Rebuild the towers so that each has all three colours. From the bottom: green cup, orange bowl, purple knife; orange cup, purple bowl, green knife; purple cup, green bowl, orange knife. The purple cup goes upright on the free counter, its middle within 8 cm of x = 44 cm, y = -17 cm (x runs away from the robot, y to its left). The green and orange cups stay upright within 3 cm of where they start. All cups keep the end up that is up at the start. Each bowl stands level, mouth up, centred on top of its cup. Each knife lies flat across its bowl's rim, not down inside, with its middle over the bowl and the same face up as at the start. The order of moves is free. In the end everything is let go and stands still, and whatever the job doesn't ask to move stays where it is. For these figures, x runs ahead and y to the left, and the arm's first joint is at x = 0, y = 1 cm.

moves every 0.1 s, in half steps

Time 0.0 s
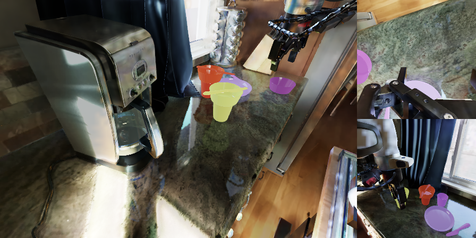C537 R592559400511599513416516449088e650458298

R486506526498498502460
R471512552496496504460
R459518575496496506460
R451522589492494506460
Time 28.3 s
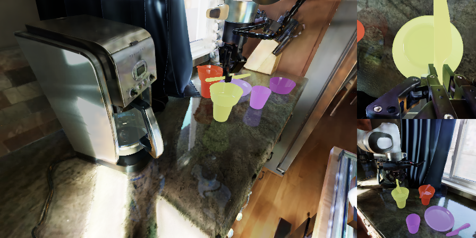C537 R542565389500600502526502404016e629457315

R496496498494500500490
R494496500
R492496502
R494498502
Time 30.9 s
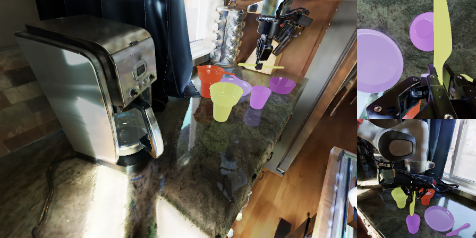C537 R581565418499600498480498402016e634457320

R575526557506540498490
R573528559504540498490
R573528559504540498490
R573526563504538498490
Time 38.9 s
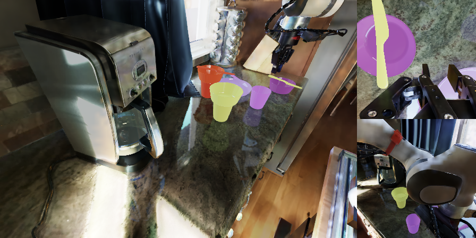C537 R614579444495600498418495443033e633463339

R425468437492494506500
R437472447494496506500
R431472445494496508500
R429472443492496508500
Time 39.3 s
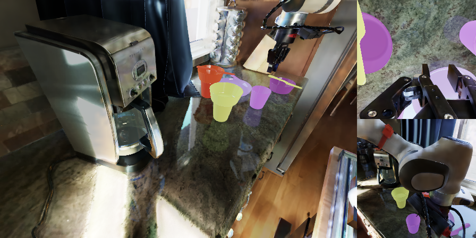C537 R606577439494600497420493441033e633461334

R419470437490496510500
R433474447492498508500
R431472445492498508500
R427472443492496508500
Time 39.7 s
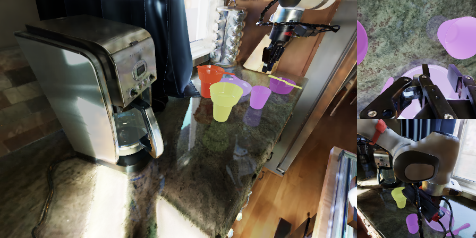C537 R596573431491599494422489439033e633460330

R419470437490496510500
R433476447492496508500
R431474445492498508500
R427474443492498508500
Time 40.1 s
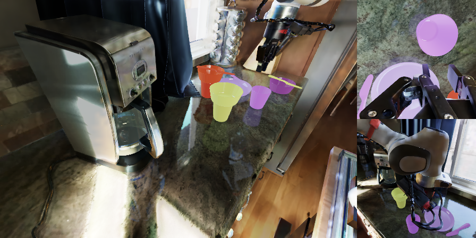C537 R586571425489599492424486437033e633459327

R419472437490496510500
R433476447492496508500
R431476445492496508500
R429476443490498508500
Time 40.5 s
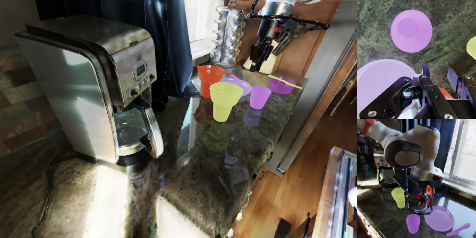C537 R577568418487599490426483435033e632458324

R423474439490498508500
R433476447492498506500
R439476451492498506500
R447478457492498506500
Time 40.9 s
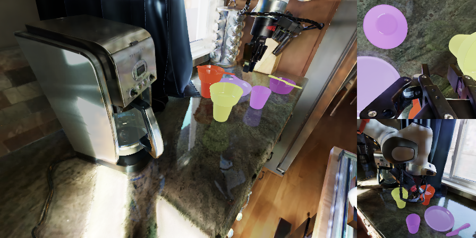C537 R568566412485598488427481434033e632458322

R451480459492498506500
R458482463492500506500
R462484466492500504500
R466484470494500504500
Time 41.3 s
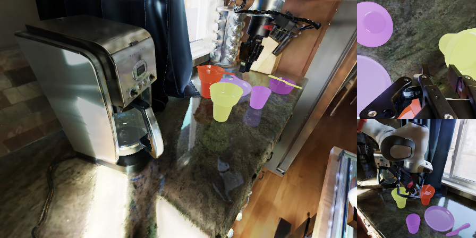C537 R563565409484598487428479434033e632458322

R470484474494500504500
R470484474494500504500
R470484474494500504500
R470484474494500504500
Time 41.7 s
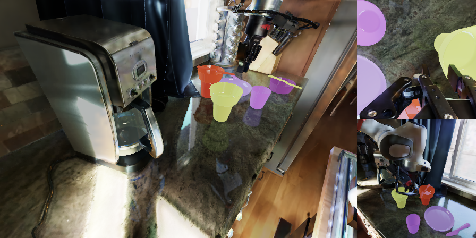C537 R561565407484598487429479433033e632458321

R474486478494500504500
R480486482494500504500
R484486484494502504500
R486488486494502504500
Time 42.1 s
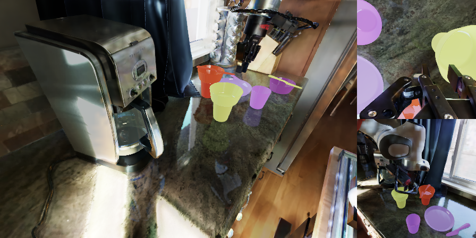C537 R559564406484598486429479433033e631458321

R486488486494502504500
R486488486494500504500
R488488488494500502500
R490490494
